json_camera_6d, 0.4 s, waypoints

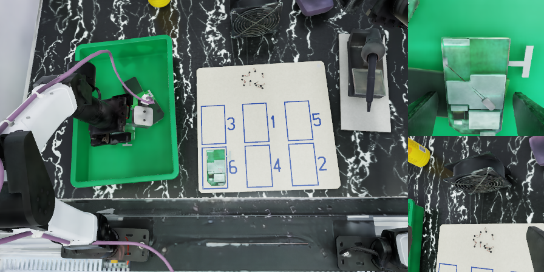R 260 -240 598, -26 -72 64, 90 5 42, 88. L -218 -14 893, 40 25 88, 1 96 -28, 57. Camera 850, -8 -30 -95
{"right": {"position": [0.260, -0.240, 0.598], "rotation": [0.336, -0.693, -0.637, 0.905, 0.051, 0.422], "gripper": 0.088}, "left": {"position": [-0.218, -0.014, 0.893], "rotation": [0.916, -0.121, -0.382, 0.011, 0.960, -0.279], "gripper": 0.057}}

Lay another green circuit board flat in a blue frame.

{"right": {"position": [0.260, -0.240, 0.598], "rotation": [0.336, -0.693, -0.638, 0.905, 0.050, 0.423], "gripper": 0.088}, "left": {"position": [-0.220, -0.017, 0.892], "rotation": [0.922, -0.116, -0.368, 0.010, 0.960, -0.279], "gripper": 0.057}}
